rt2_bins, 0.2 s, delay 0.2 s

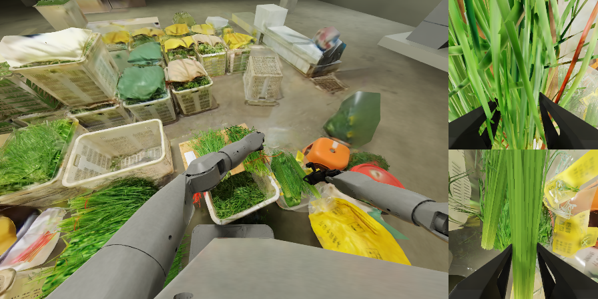R 474 -543 303, 30 14 -95, 42 -91 0, 43. L 665 -169 376, 22 -12 -97, 22 -96 17, 60. Base. Camera 162 59 1176, 54 -1 -84, 0 -100 1

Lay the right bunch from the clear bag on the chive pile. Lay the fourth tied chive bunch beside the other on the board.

0 129 127 154 128 127 123 163 128 128 129 128 128 128 34 128 128 128
